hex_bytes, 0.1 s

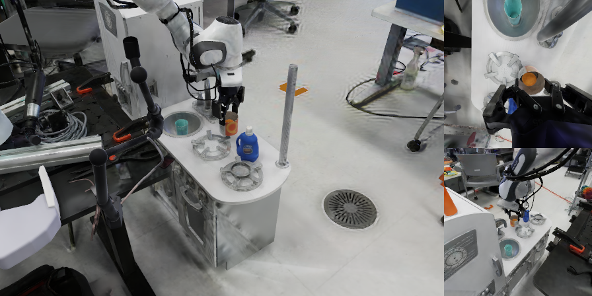R 21 780 1090, 1 100 0, 62 -1 79, 66. Camera 865, 0 64 77, 100 0 0

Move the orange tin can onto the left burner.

80F7797FE800800800B24
